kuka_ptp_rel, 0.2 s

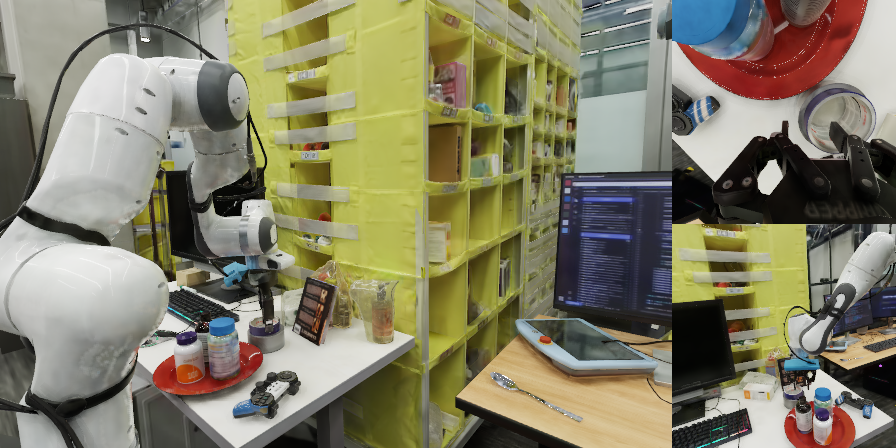R joints 7 26 13 -121 -12 146 71, 548 196 79, 0 -1 -100, 68 73 0, 57. Camera -197 -475 489, 85 50 -14, 50 -86 -4

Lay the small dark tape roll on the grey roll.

PTP_REL {A1 -0.50, A2 -3.42, A3 0.78, A4 0.00, A5 1.29, A6 -3.18, A7 -1.20}
GRIP(87.8)
